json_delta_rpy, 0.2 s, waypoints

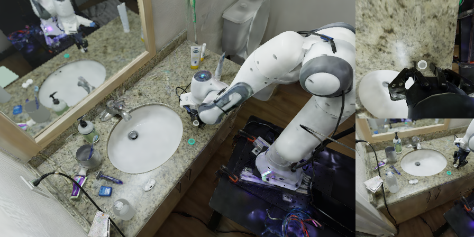R 415 -1 12, 0 0 -100, -96 29 0, 52. Camera 209 555 974, 27 -46 -85, -87 -50 0

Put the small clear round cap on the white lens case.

{"arm": {"position": {"x": 1.7, "y": -1.1, "z": 1.4}, "grip": 0.59}}
